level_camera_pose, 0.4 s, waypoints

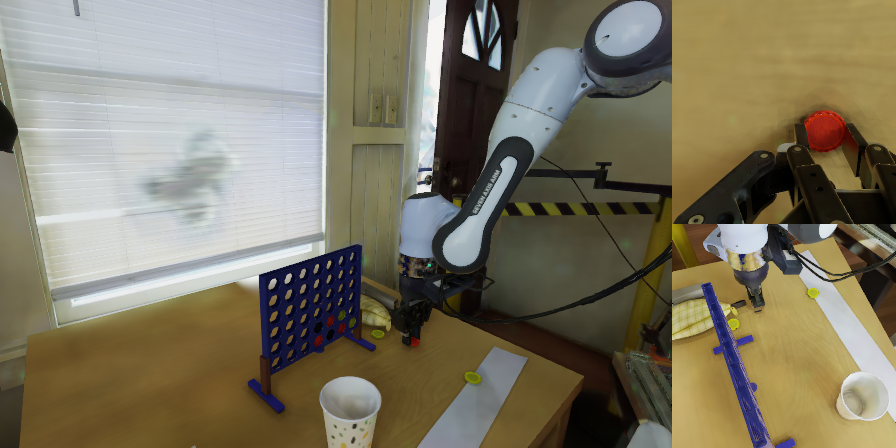R 186 464 733, -1 100 0, -76 0 -64, 31. Camera 479, 0 25 97, 100 -1 0
R546616433499600500424500436031

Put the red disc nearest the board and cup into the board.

R544586425477594527425500434000
